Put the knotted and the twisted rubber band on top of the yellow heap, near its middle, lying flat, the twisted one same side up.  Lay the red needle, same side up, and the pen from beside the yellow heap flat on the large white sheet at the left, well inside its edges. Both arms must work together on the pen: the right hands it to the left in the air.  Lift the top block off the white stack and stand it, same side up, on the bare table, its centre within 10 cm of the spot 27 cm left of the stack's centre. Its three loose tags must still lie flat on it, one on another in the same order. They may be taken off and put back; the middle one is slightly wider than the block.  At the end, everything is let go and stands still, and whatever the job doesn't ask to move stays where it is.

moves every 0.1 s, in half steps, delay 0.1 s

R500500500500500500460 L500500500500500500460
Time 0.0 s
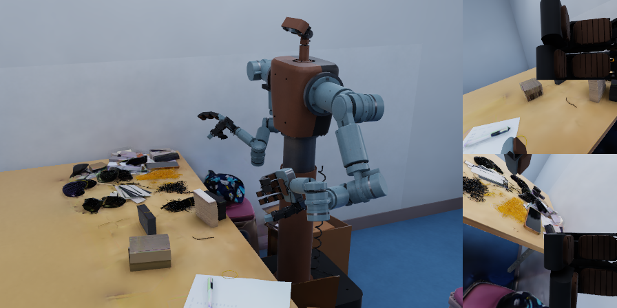C520 R474678812426561472535500406145e549675833 L527677607412536468466502594147e598663602

R503500499498500499460 L501502503501500498460
R503500499498500499493 L501502503501500498465
L499502502500500500470
hold
hold
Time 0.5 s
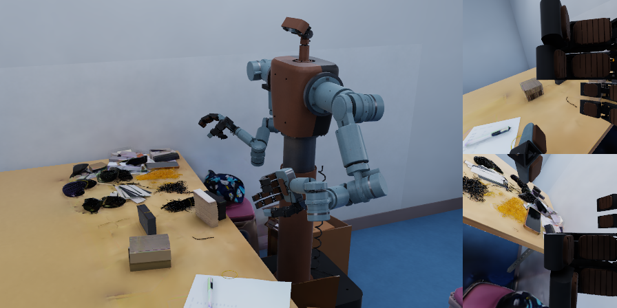C520 R474678812426561472535500406100e549675833 L527677607412536468466502594069e598663602

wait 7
L499500502e500500500
L494502504e499502502
L485504505502496501500e498502506
L478506509504492501500e499506508
L473508511504492501500e498506510
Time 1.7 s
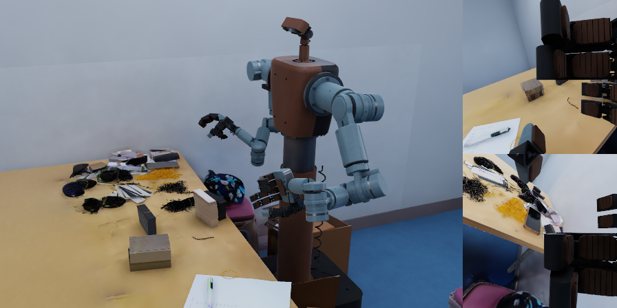C520 R474678812426561472535500406100e549675833 L524678608413535465463501593069e598664603

L466508513504490501500e496508511
L460510517506488502500e496510516
L456512520508486501500e498510518
L451512523508484501500e497512520
L446510525509484503500e496512524
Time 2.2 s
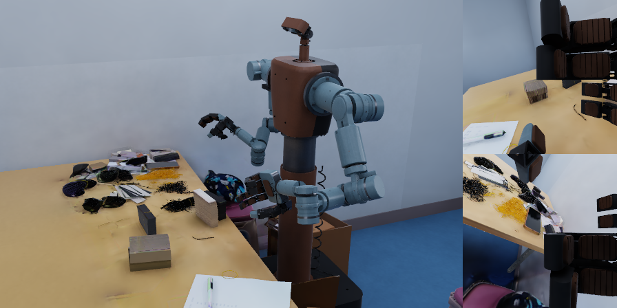C520 R474678812426561472535500406100e549675833 L513681612418536456451495587069e597667608

L446510527510482502500e495512526
L444510531510482502500e497512526
L441510534511480504500e496512528
L441508534514478503500e497514531
L441506538516478502500e495512532
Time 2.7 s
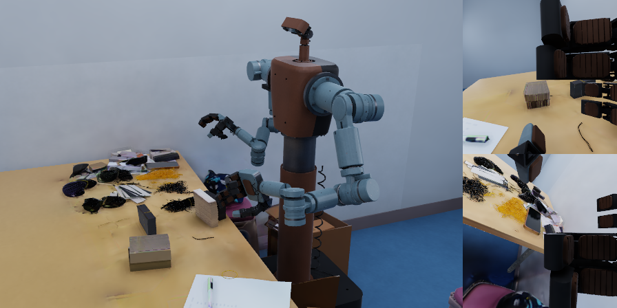C520 R474678812426561472535500406100e549675833 L497684619427540445435485575070e596670615

L443504539516478502500e494512534
L445500540516478502500e494510534
L445498542516476502500e495510537
L448496543518474502500e497510537
L452492544520476503500e497508537
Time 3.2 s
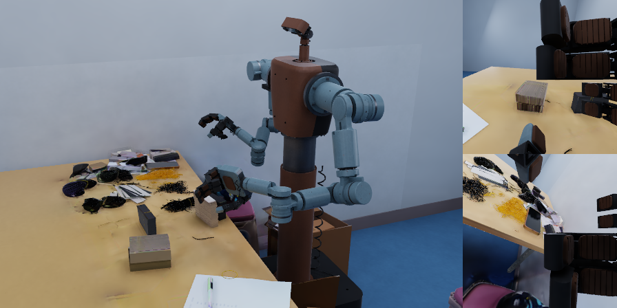C520 R474678812426561472535500406100e549675833 L481684629440548436420473554070e595673624

L458492545521476501500e495508538
L461490543522474499500e496506539
L465486543521476501500e495504537
L472484543523476502500e497504537
L475484544525476501500e497504537
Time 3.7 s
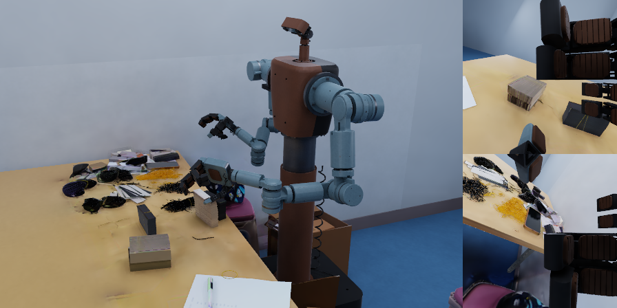C520 R474678812426561472535500406100e549675833 L472681639455560434411465529070e594675633

L482482544525476501500e497502537
L486482540524476498500e497500537
L491482537524476498500e496500535
L495480537525478501500e499500533
L501480539526478499500e499498533
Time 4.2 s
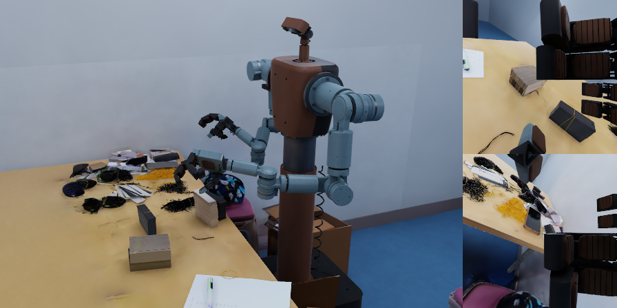C520 R474678812426561472535500406100e549675833 L467676650471576442408462496070e593675644

L506482536527478497500e497498533
L509480535524480498500e497496531
L511484534525482496500e497496525
L514482526520482497500e499496527
L516484531524484498500e500496530
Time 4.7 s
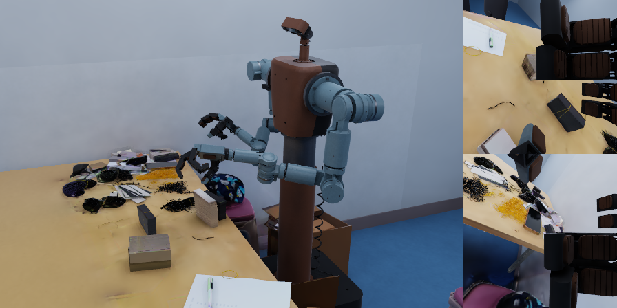C520 R474678812426561472535500406100e549675833 L470672658484589457410469469070e593674652

L520488528522484497500e499496525
L521488525520484497500e498496523
L519488524518486496500e498494523
L520490522517488495500e499496521
L520492522516488497500e500496517
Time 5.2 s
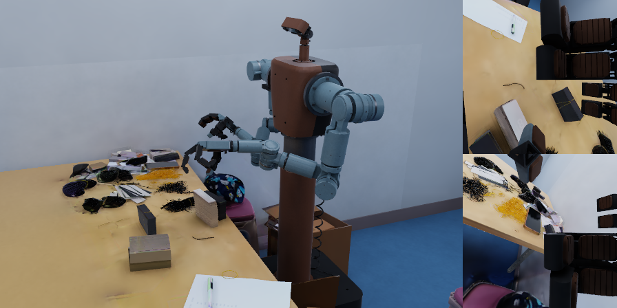C520 R474678812426561472535500406100e549675833 L475669664492596472415479451070e592673658

L517494517513490498500e500496513
L516494514511492498500e500496511
L515494512511494498500e500496511
L511496510509496499500e499498508
L508498507507496498500e500498506
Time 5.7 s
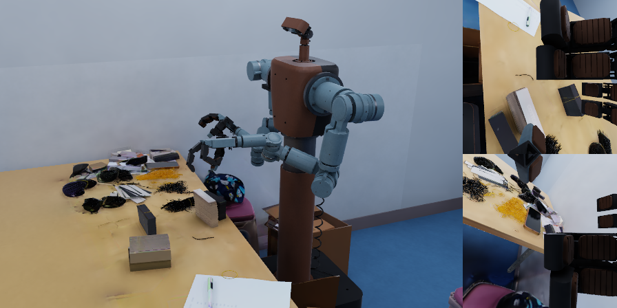C520 R474678812426561472535500406100e549675833 L479668667496598482419486443070e592672661

L505498504e499498504
Le499500502
hold
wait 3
L500508500e501500498
L498528499500498500500e505504491
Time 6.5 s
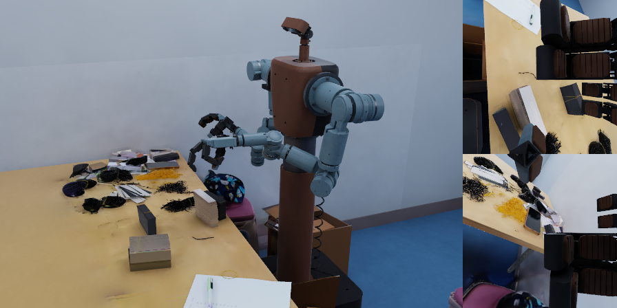C520 R474678812426561472535500406100e549675833 L480668668496599485419488442070e592672661

L499548497e511506483
L499562497e514508478
L501568498e514508478
L504560499e514506479
L503538499e509504486
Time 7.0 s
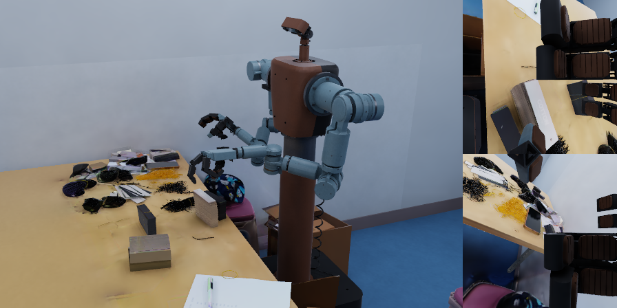C520 R474678812426561472535500406100e549675833 L480682668496599485420488441070e595674657

L501516498e504502495
hold
hold
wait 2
L495506496500502500500e497500490
L483518488e489500479
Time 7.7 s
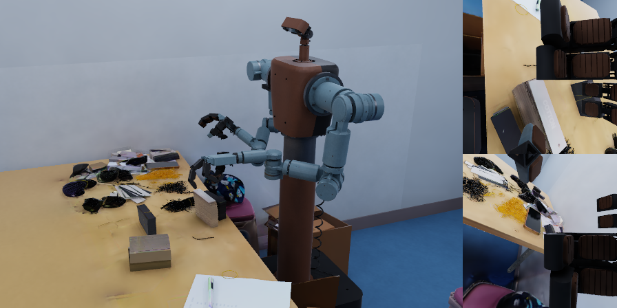C520 R474678812426561472535500406100e549675833 L480685668497599484419488442070e595674655

L480520484e486500480
L491508490e495500492
hold
hold
hold
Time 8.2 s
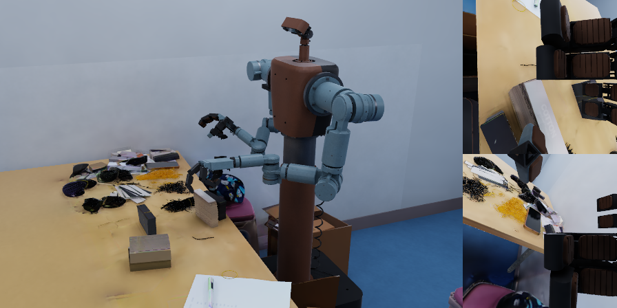C520 R474678812426561472535500406100e549675833 L478688666497599485419488442070e593674652

hold
L499516502e499500491
L499550502e496500482
L501570498e496500475
L501556496e496500482
L501522496e499500491
L501504498
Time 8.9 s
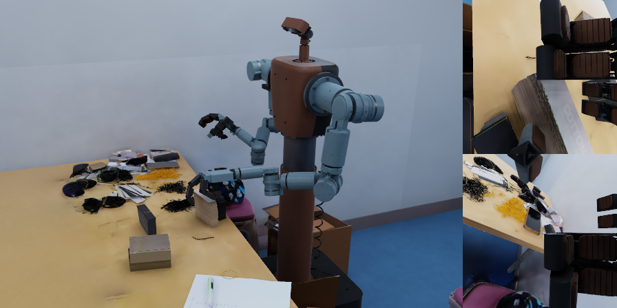C520 R474678812426561472535500406100e549675833 L478701666497599485419489442070e593674649

hold
hold
hold
L500500500500502500479
L500500500500502500479
hold
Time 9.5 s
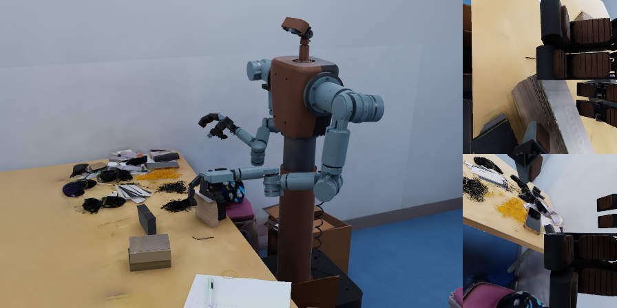C520 R474678812426561472535500406100e549675833 L478700666497599484419488442051e593674648

hold
hold
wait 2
L500500500500500500483
L500500500500500500483
hold
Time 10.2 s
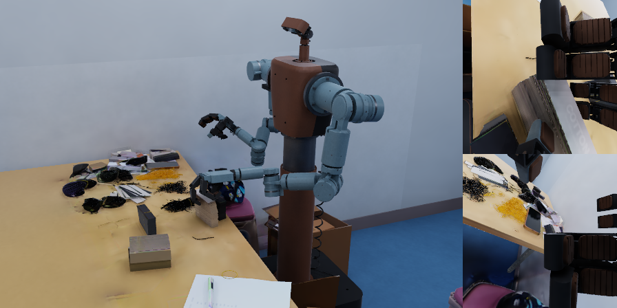C520 R474678812426561472535500406100e549675833 L478700666497599484419488442032e593674648

hold
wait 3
L500500500500500500483
L500500500500500500483
L500500500500500500495
L500500500500500500495
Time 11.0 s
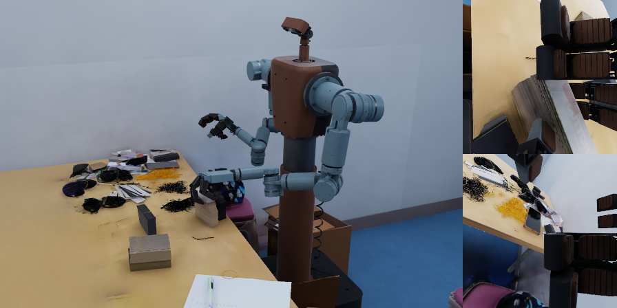C520 R474678812426561472535500406100e549675833 L478700666497599484419488442031e593674648

L500500500500500500495
L500500500500500500480
hold
hold
hold
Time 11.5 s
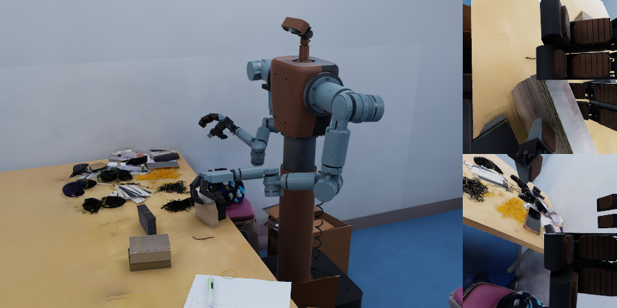C520 R474678812426561472535500406100e549675833 L478700666497599484419488442031e593674648

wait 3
L500496500
L500494500
L500488500
L499482502
L501470496
L503460491
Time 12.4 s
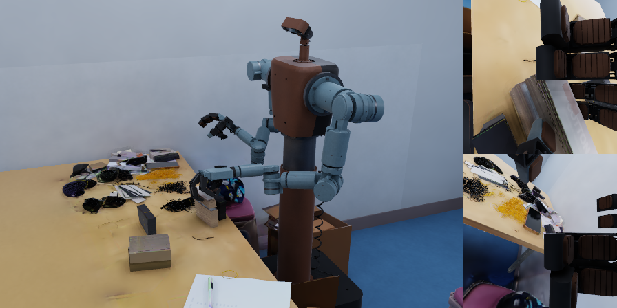C520 R474678812426561472535500406100e549675833 L478696665497599483419487443031e593674649

L509458482
L514454473
L508476484
L501494496
hold
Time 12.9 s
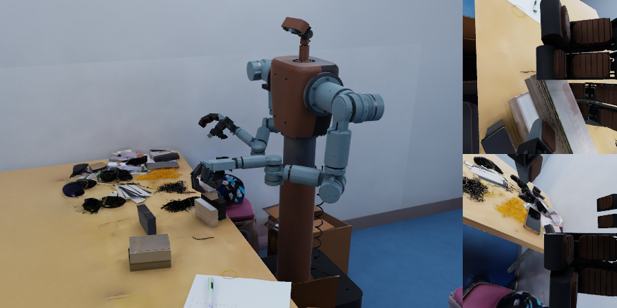C520 R474678812426561472535500406100e549675833 L479687662496599484419487443031e597675649

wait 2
L503506492e505502498
L508516467504498499490e516504491
L516526433507494498490e531506484
L526532403508494496490e545508476
L537530386505494498490e556508469
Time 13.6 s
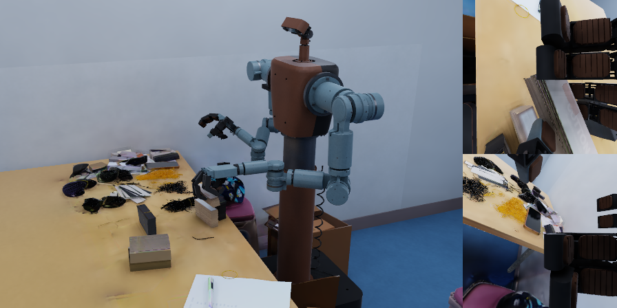C520 R474678812426561472535500406100e549675833 L482692649498599489420491440031e603676646

L547522377502494501490e562504465
L554512375e566500460
L559500385496500501490e564496459
L555486405491504501490e559494462
L549484428490506498490e548492466
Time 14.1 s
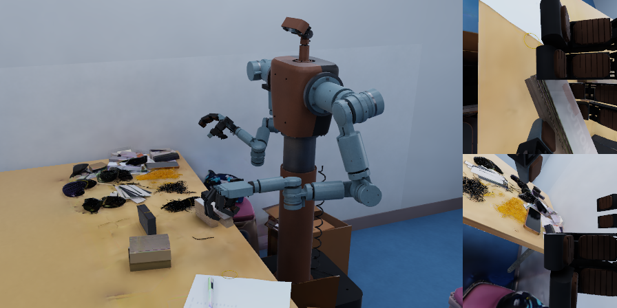C520 R474678812426561472535500406100e549675833 L496693618497599487421490440031e617676637

L538484448492504499490e537492475
L522490474496504501490e523494485
L508496490e509498493
hold
hold
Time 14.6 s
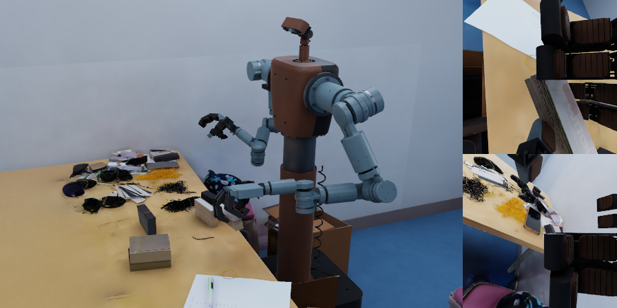C520 R474678812426561472535500406100e549675833 L501691612496599484419488443031e624675632

hold
hold
L500504500e501500498
L498518499503498497490e498498493
L496534499504496495490e495496485
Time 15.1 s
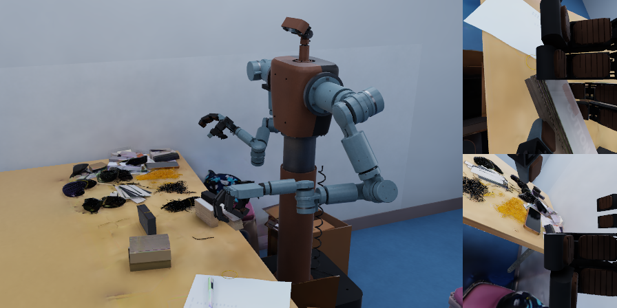C520 R474678812426561472535500406100e549675833 L501692612497599484419489443031e624674630

L496546501504494495490e493494472
L496552499502494494490e492492469
L497554497499496496490e490490462
L497552497e489486460
L500548494495500502490e490484458
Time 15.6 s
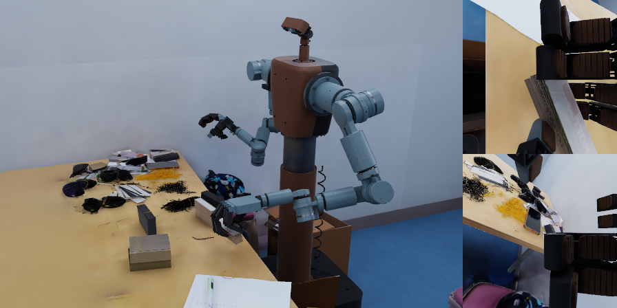C520 R474678812426561472535500406100e549675833 L500706612501599489422494438031e622672622

L501540496492502504490e489484460
L502532501492506504490e491484465
L504526501494508506490e493486468
L504518499496508505490e496488475
L503510499497506503490e497492484
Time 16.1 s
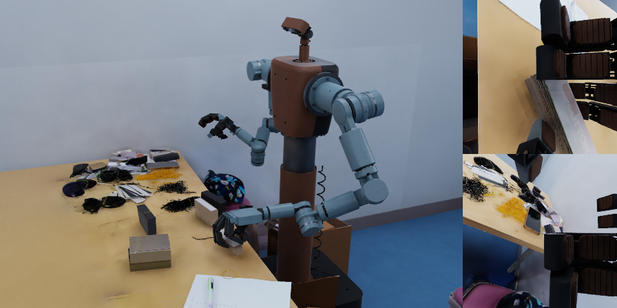C520 R474678812426561472535500406100e549675833 L501715612497599485419489442031e620669614

Le498496493
hold
hold
hold
hold
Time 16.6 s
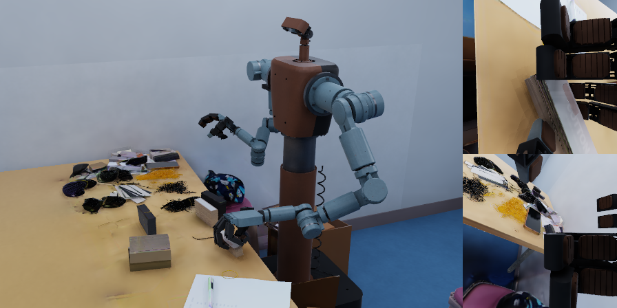C520 R474678812426561472535500406100e549675833 L501716612496599484419488443031e619668613

hold
L500502500
L500504500
L500504500
L500504500
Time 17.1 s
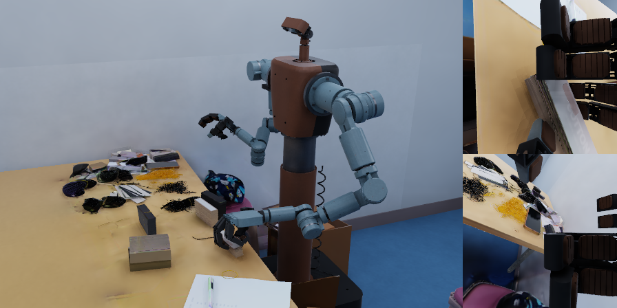C520 R474678812426561472535500406100e549675833 L501716612496599484419487443031e619668613

L500506500
L500506500
L500504500
L500504500
L500506500
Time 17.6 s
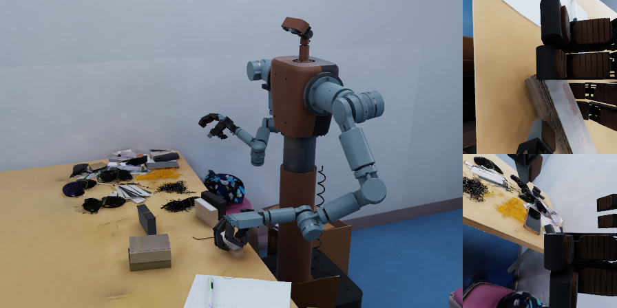C520 R474678812426561472535500406100e549675833 L501717611496599484419487443031e619668613

L500506500
L500506500
L500504500
L500504500
L500504500
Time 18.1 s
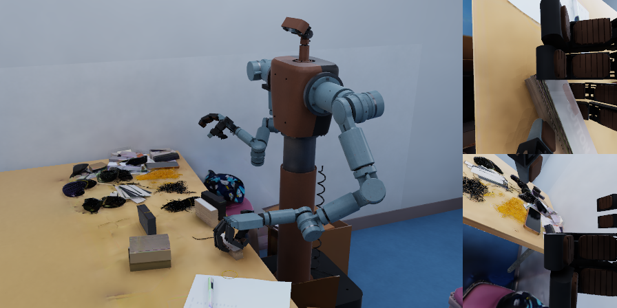C520 R474678812426561472535500406100e549675833 L501718611496599484419487443031e618668613

L500506500
L500500500
L500500500
hold
hold
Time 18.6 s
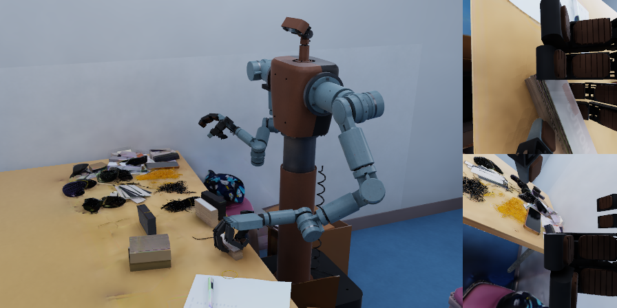C520 R474678812426561472535500406100e549675833 L501719611495599484419487443031e618668613

L500502500500500500516
L500502500500500500516
L500498500500500500532
L500496500500500500520
L500496500500500500522
L500494500500500500516
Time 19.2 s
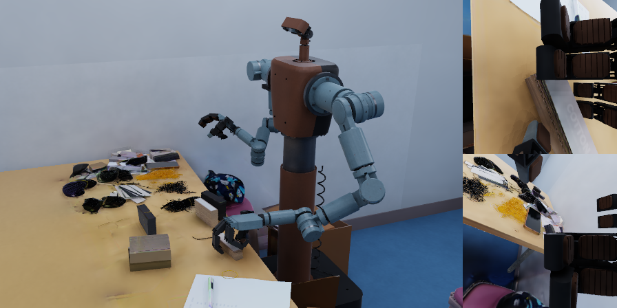C520 R474678812426561472535500406100e549675833 L501718612495599484419487443057e618668613

L500492500500500500507
L500488500
L500460500
L500434500
L499410502502500501475
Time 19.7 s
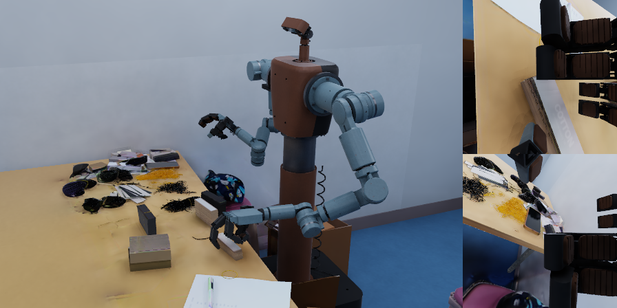C520 R474678812426561472535500406100e549675833 L501710611496598483419487443063e620669617

L501394503502500501475
L501402498501498503494
L498420506
L499454502506498502500
L506484494506496502500
